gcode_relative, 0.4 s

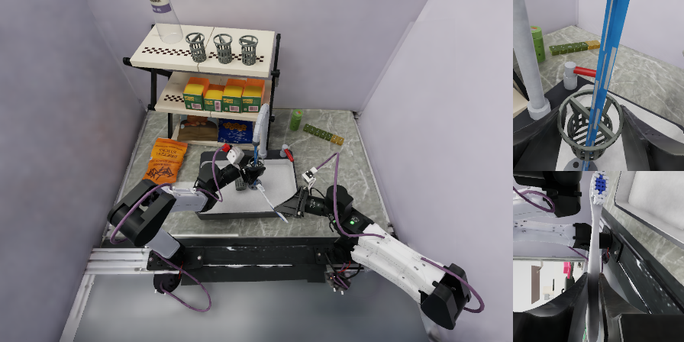R 127 -62 183, 36 91 -19, 20 -27 -94, 12. L 301 0 189, 52 -85 12, -85 -50 13, 57. Camera -131 33 864, 51 -3 -86, -3 -100 2

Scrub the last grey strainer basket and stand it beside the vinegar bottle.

T1 G91 G1 X-4.6 Y-2.8 Z-0.1 A-0.1 B0.1 C0.0 S0.0
T2 G91 G1 X0.0 Y0.0 Z-0.4 A0.0 B0.0 C0.0 S15.9
